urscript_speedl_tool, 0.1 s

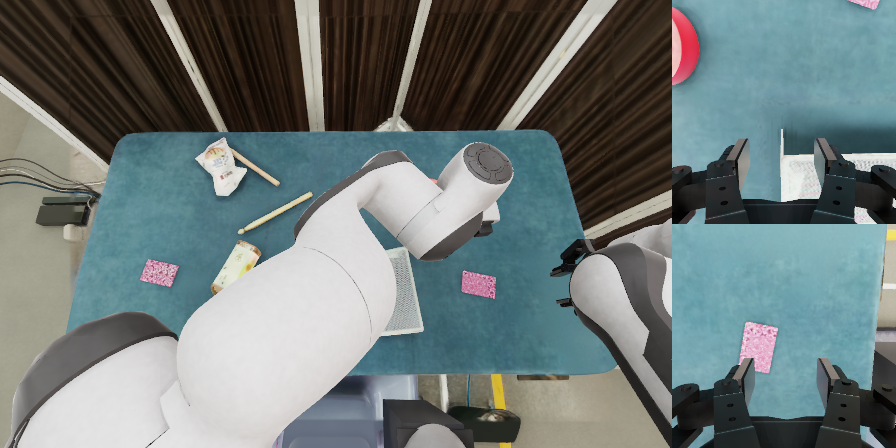R 426 600 98, 1 100 -2, -1 -2 -100, 44. L 198 693 223, -1 100 0, 10 0 -99, 45. Camera 846, 0 94 35, 100 0 0

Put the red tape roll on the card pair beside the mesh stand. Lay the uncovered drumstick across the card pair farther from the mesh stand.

speedl(in_tool([-0.072, -0.112, 0.053, 0.00, 0.00, 0.00]), a=5) # right
rq_move(124) # right
speedl(in_tool([-0.126, -0.073, 0.001, 0.00, -0.05, -0.16]), a=5) # left
rq_move(120) # left
